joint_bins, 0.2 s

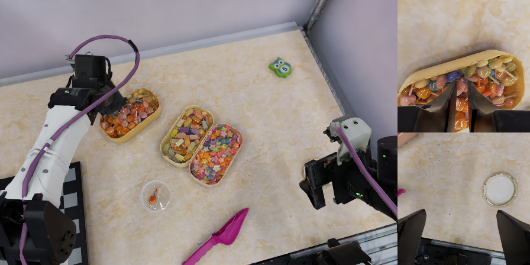R joints 0 47 57 -61 -6 -8, 203 -292 199, 62 11 -78, 18 -98 0, 86. L joints -17 137 122 -40 -7 -35, 560 134 72, 58 -6 -81, 25 -93 25, 12. Camera 152 0 740, 36 -10 -93, -24 -97 1

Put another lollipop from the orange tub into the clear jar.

128 128 128 128 128 128 255 128 129 124 133 128 128 35
